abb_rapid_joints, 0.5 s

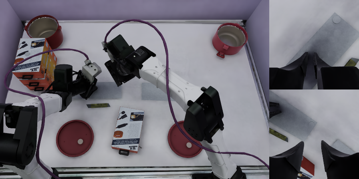R joints 42 133 123 -52 2 8, 397 57 90, 36 30 -88, 57 -82 -4, 40. L joints -8 102 46 14 30 26, 397 178 22, 56 -58 -59, -73 -69 -2, 16. Camera -2 28 854, 42 -3 -91, -3 -100 2
T_ROB_R: MoveAbsJ [42.2,133.0,123.2,-51.6,2.2,7.5], vmax, fine, tool0;
T_ROB_R: g_MoveTo 39.6;
T_ROB_L: MoveAbsJ [-8.1,102.3,46.3,13.7,29.8,26.2], vmax, fine, tool0;
T_ROB_L: g_MoveTo 16.0;

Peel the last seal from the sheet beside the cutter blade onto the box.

T_ROB_R: MoveAbsJ [42.9,144.9,134.5,-52.7,6.1,14.0], vmax, fine, tool0;
T_ROB_R: g_MoveTo 38.9;
T_ROB_L: MoveAbsJ [-5.8,103.0,41.4,20.4,36.0,27.5], vmax, fine, tool0;
T_ROB_L: g_MoveTo 14.7;
